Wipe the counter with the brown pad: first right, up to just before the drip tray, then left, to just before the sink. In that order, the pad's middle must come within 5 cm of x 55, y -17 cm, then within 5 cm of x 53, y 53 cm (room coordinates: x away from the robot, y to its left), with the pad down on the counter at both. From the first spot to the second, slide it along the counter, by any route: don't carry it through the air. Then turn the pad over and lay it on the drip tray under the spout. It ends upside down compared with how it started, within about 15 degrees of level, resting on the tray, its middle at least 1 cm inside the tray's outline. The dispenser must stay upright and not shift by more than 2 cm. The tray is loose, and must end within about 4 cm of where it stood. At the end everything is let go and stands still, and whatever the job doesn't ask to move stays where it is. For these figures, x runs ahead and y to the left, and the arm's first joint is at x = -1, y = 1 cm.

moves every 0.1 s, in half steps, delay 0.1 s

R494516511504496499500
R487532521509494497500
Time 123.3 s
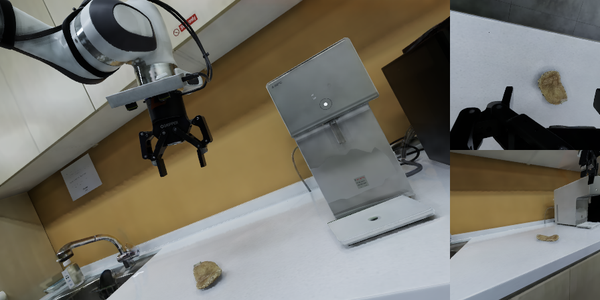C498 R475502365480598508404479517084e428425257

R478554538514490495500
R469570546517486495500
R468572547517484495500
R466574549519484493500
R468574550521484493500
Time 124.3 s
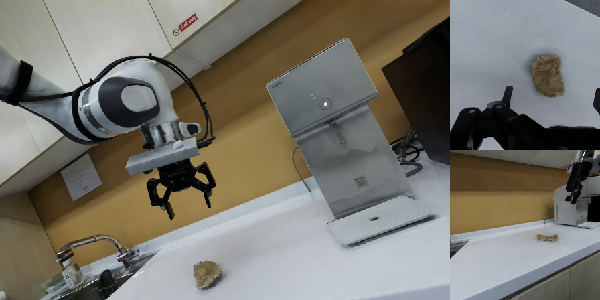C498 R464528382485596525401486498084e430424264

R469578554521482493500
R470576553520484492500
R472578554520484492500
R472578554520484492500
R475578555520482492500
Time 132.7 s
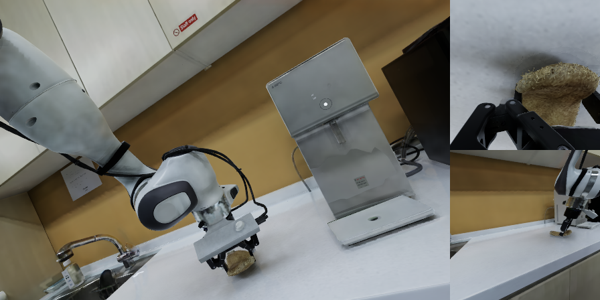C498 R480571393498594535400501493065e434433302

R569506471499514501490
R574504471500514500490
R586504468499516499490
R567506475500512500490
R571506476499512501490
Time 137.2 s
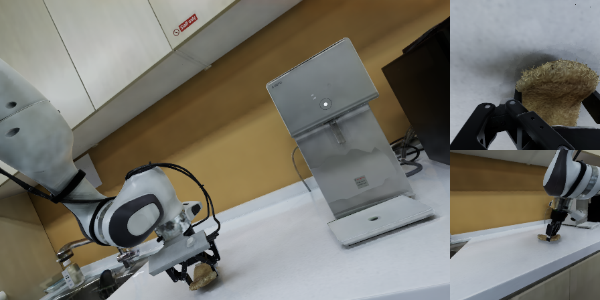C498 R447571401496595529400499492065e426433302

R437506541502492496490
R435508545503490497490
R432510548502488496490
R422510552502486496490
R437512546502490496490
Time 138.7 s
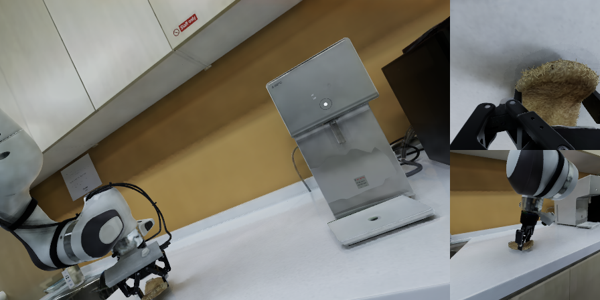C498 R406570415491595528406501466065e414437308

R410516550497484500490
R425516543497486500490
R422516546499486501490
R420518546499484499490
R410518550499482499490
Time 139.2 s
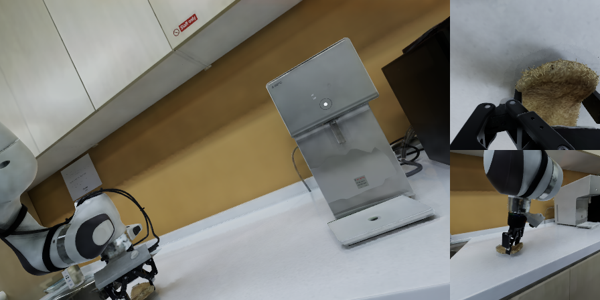C498 R393570420488596526410501457065e411440311

R424518545499486499490
R420518546499486501490
R415518547499484501490
R404518550499482501490
R423518543500486500490
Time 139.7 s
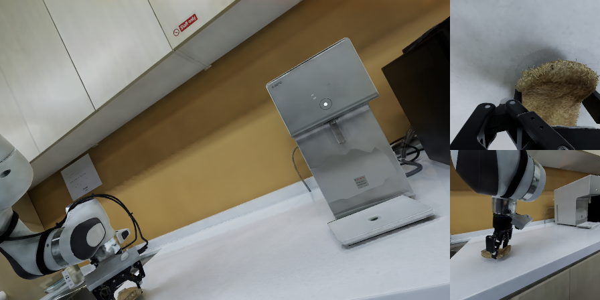C498 R379570425486596525414501448065e407443315

R418520545499486499490
R414520546497484500490
R417520543497486500490
R424520542499488501490
R433520539499488501490
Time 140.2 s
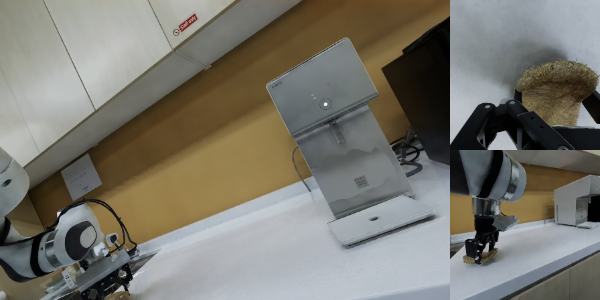C498 R366569430484596523419501441065e403447318

R448522533499492501490
R460520527499494501490
R473502521
R478486515
R491456508496496496490
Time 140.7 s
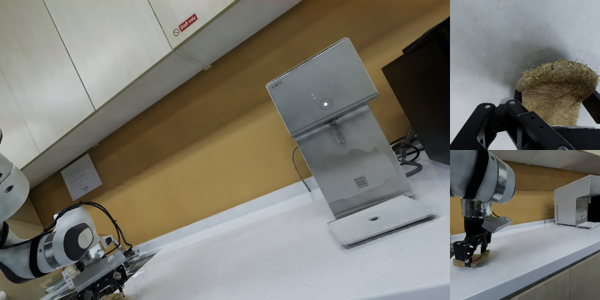C498 R361569433484596522422501438065e401449320

R506434500495494491490
R523414492492494486490
R531402487491492481490
R529416484489494483490
R522434485492494486490
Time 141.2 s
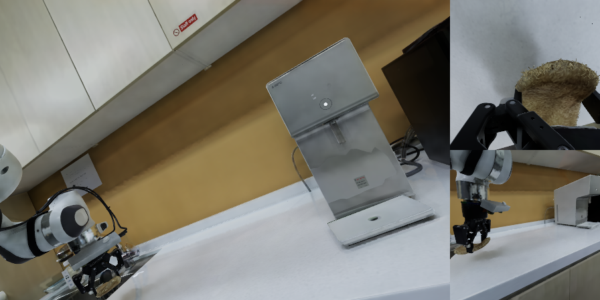C498 R367554432492598517425505435065e403446316

R507466490495496491490
R497490497496498496490
R490506501
R487510504
R486508505
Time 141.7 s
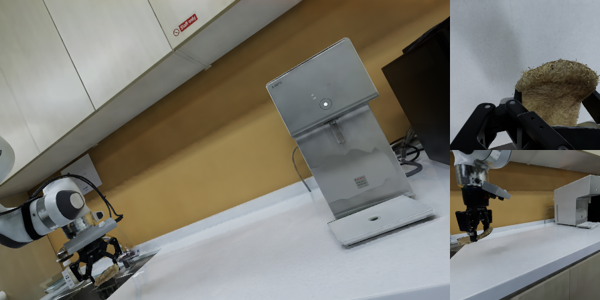C498 R369549430495599515426506434065e404443313

R486508505
R487508507
R491508508
R496508510
R498506507
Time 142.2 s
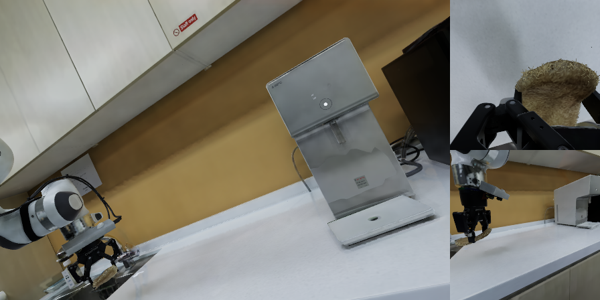C498 R368549430495599514426506433065e404443313

R498502504
hold
hold
hold
hold
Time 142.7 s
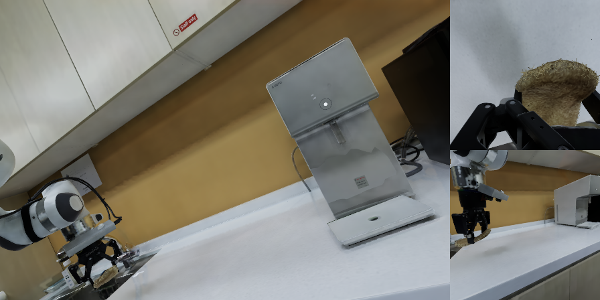C498 R368550431496599515426506433065e403444314

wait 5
R524496491497498494490
R547492483496496490490
R573488475492494483490
R586482468492490480490
R593478461491488479490
R567482466492490486490
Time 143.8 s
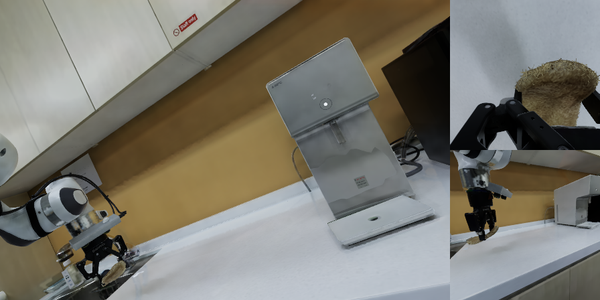C498 R379549429506599510428511432065e405443313

R567484464492488486490
R575484462490486484490
R587484458489484480490
R570486464492486486490
R570486464492486486490
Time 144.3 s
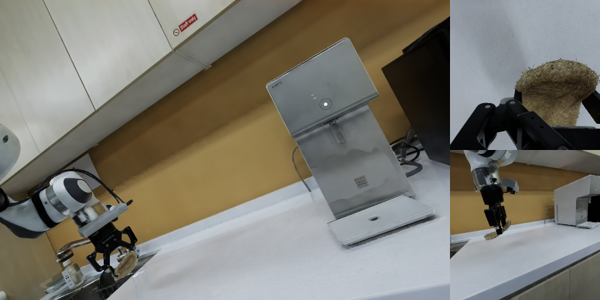C498 R394546424517598505432515429065e407440311

R576486461490486484490
R586486457489484480490
R567488464490486484490
R569488462489484486490
R573488461488484484490
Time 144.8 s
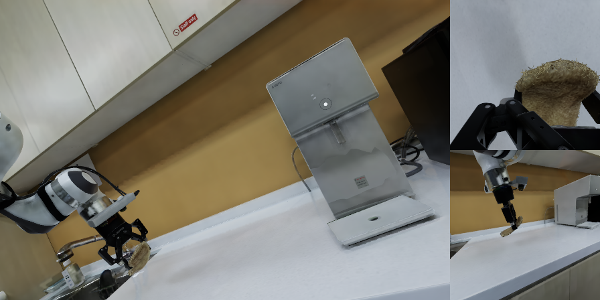C498 R408544419529596500437519425065e410438309

R584488461488484481490
R567492466490486487490
R567492466490486487490
R572492462489484486490
R583492460488482481490
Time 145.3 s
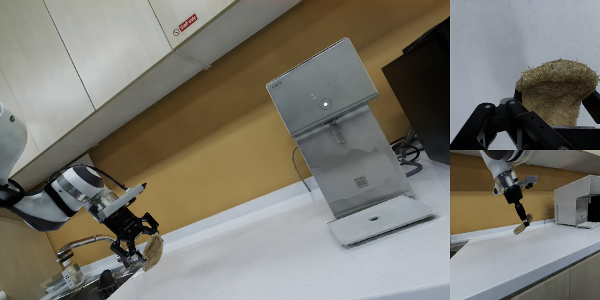C498 R423543415541591496443522421065e412437308

R565494463489484486490
R566496465489486486490
R570496464489484486490
R582496461486484483490
R563496465489486488490
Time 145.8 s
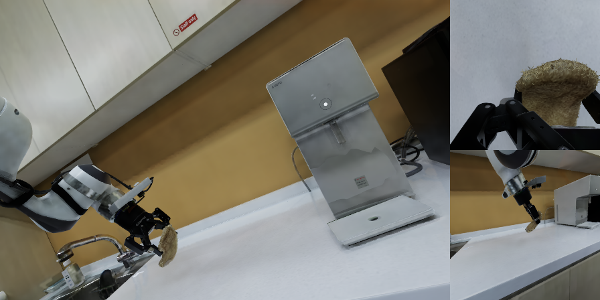C498 R438542410553584493450524417065e414436306

R563498465488486487490
R567496464486484486490
R579498461486482483490
R560500468489486488490
R565500466489486488490
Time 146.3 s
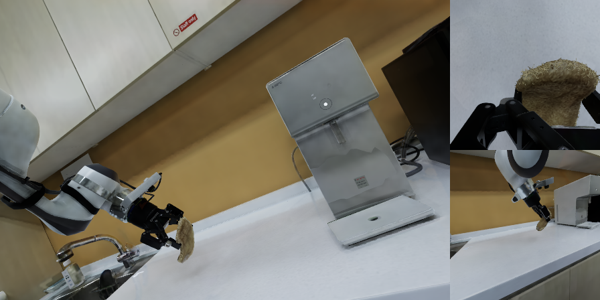C498 R453541405564576490457525413065e415435306

R567498466488484487490
R576498464485482484490
R559500469488486490490
R560502468488486490490
R566502468488484487490
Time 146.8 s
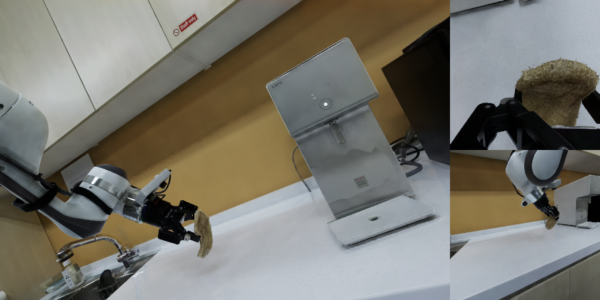C498 R467541400573567488463524410065e417435305

R576502464485484484490
R557504470488486490490
R559504469488486490490
R563504470489484488490
R573506469488484484490
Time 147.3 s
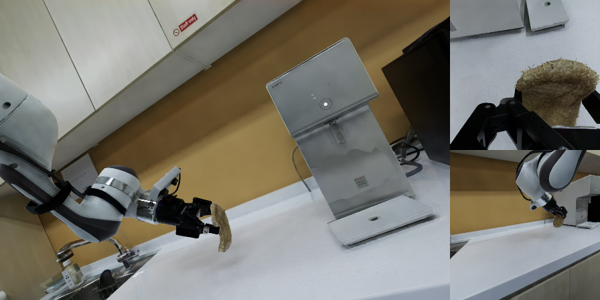C498 R482539396582556487471521407065e419435306

R556510475490486490490
R557512473490486490490
R561514475492486488490
R571516474490486487490
R556520480493488493490
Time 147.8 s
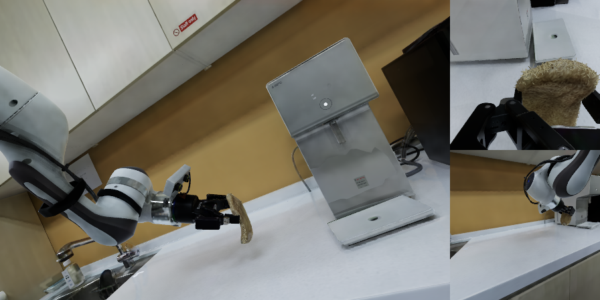C498 R497537390589543488479517404065e421435306

R559522480492488491490
R564522480492486488490
R574524479490484484490
R557528482493488490490
R560528482492488491490
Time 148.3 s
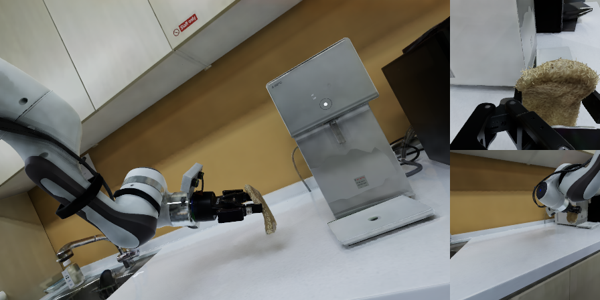C498 R511537385594531490485514402065e423435308

R564526480490488490490
R574524479489486486490
R559528480492488491490
R561530480492488491490
R564530480490488490490
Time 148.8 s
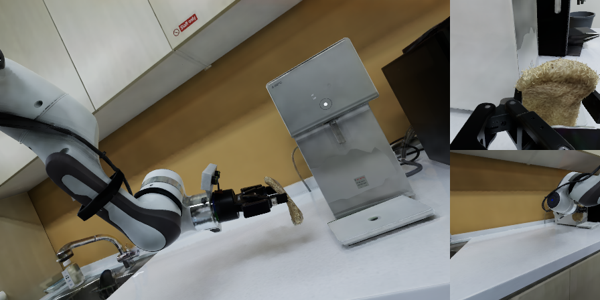C498 R525536381598519493491510401065e424438311

R576528478488486487490
R559532480489490491490
R563532479490490493490
R566532479490490493490
R578530478490490493490
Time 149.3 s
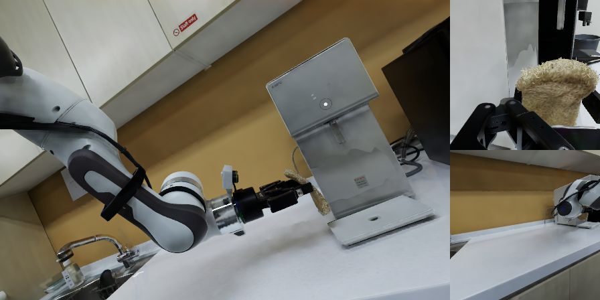C498 R539535377600507497497504400065e426441316

R564530480492492497490
R568530482494494500490
R573530483496494501490
R583528482496494501490
R568530485496494504490
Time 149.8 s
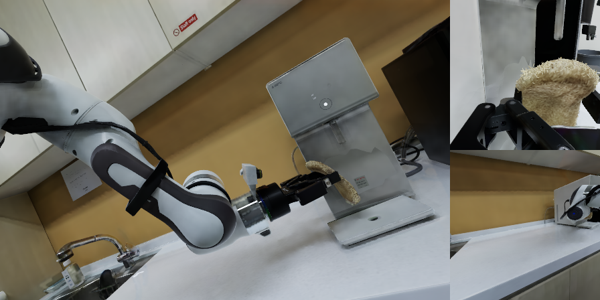C498 R553535372600500500500501400065e430445321

R571532482497496506490
R574534482497496508490
R574534482498496510490
R565542485498498510490
R551550487498498510490
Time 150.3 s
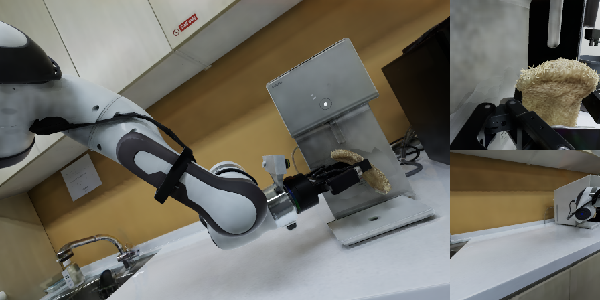C498 R567536367600499501501500400065e435449324

R524564496498498510490
R500576503498496510490
R476576506498496510490
R462572506498496513490
R452564502498498516490
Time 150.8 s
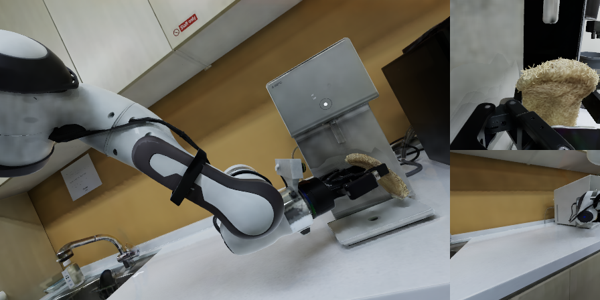C498 R568543367600500502502500400065e437452327

R445556497500500517490
R441554490499502523490
R438554487499502525490
R440552486501502530514
R440554483501502533505
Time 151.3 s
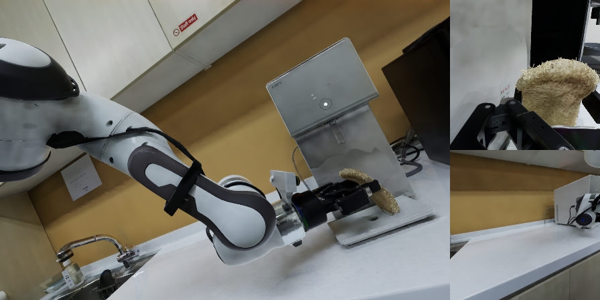C498 R562548369600504503503500400065e435453328

R438560481499504537505
R438564481496504537500
R450550482495502530500
R457546483495502530500
R461544482495502530500
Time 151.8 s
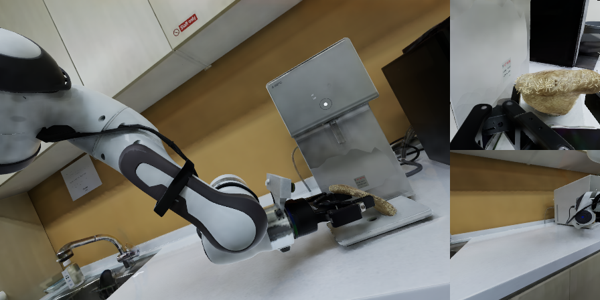C498 R557554369599516503503502400069e435450325

R464544485495502530500
R466540485495502527500
R469540485494502525500
R469540485494502525500
R469542485495502527500
